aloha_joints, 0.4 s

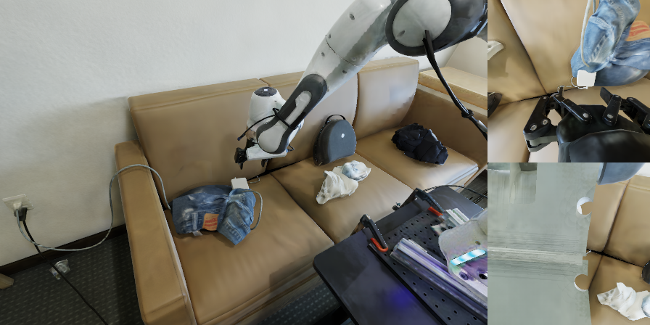R joints 19 58 2 -97 -11 161 42, 615 230 202, 9 0 -100, 24 97 2, 88. Camera 43 607 835, 64 -38 -67, -46 -89 6
[0.328, 1.015, 0.027, -1.696, -0.197, 2.805, 0.740, 0.99]

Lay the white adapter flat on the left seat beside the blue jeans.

[0.369, 1.147, 0.017, -1.512, -0.193, 2.738, 0.773, 0.99]
